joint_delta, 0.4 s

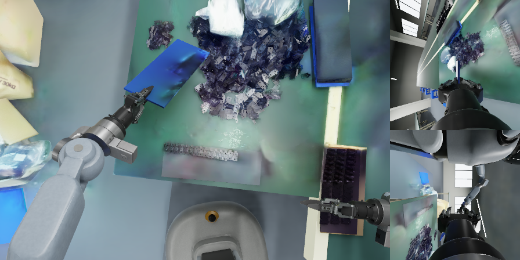R joints -151 6 82 95 -71 47 73, 313 -275 289, 27 96 0, 0 0 100, 45. L joints 116 66 -51 -80 -45 -18 1, 714 111 288, 60 -52 -61, -55 28 -78, 7. Camera 526 9 1080, 6 -1 -100, -17 -99 0

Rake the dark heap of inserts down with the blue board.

R500500500500500500500501 L601636447775373612710493
